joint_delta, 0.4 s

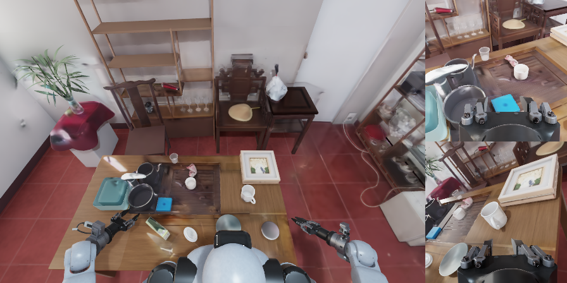R joints -136 42 92 114 71 -33 -52, 295 -384 203, 64 59 -49, 36 -80 -49, 35. L joints 137 -52 -113 -122 -53 32 48, 296 465 280, 76 -27 -59, -36 -93 -3, 59. Camera -55 37 1254, 65 2 -76, 1 -100 -2

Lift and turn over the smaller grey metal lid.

R489402255384735510500499 L500500500500500500500499
